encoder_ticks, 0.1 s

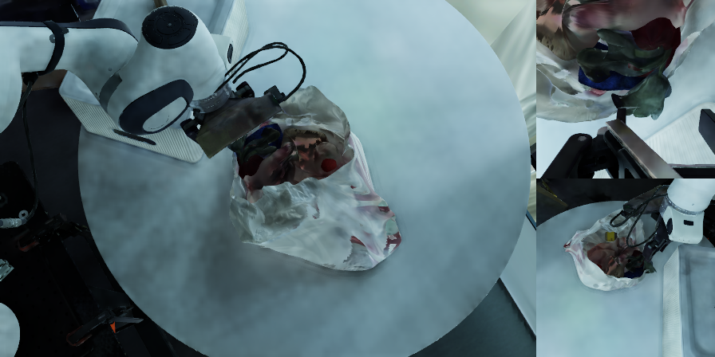R joints 30 21 -22 -120 5 146 -85, 608 78 143, 12 -7 -99, -99 -2 -12, 65. Camera 486 -264 1014, 15 24 -96, 85 -53 0
2387,2289,1803,688,2100,3705,1086,65

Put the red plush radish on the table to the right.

2371,2361,1815,715,2137,3744,1082,65
